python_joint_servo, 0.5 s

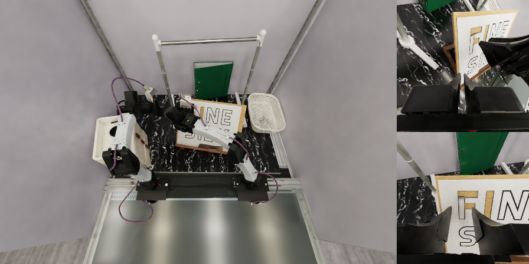R joints 60 125 125 -41 63 39, 384 79 276, 95 -15 -28, -17 -99 -3, 42. L joints 6 87 84 -44 51 9, 363 219 280, 51 -73 -45, -57 -68 46, 4. Camera -175 0 959, 51 2 -86, 0 -100 -2
right.servo_j([1.054, 2.174, 2.174, -0.708, 1.108, 0.685])
right.gripper.move(0.042)
left.servo_j([0.113, 1.513, 1.461, -0.773, 0.898, 0.163])
left.gripper.move(0.004)

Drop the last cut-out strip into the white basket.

right.servo_j([1.042, 2.220, 2.209, -0.709, 1.120, 0.674])
left.servo_j([0.113, 1.513, 1.461, -0.773, 0.892, 0.163])
